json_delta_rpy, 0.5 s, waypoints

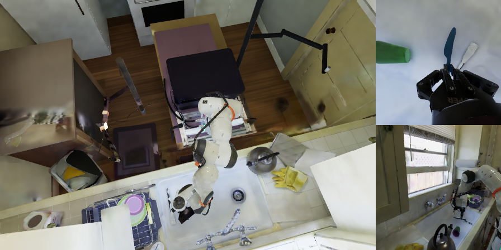R 467 -342 -96, 2 -1 -100, 41 -91 2, 16. Camera 508 -296 1552, -35 7 -93, 20 98 0

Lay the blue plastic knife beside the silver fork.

{"arm": {"position": {"x": -9.7, "y": 2.5, "z": 22.2}, "rotation": {"roll": 1.0, "pitch": 1.2, "yaw": -0.3}, "grip": 0.00}}
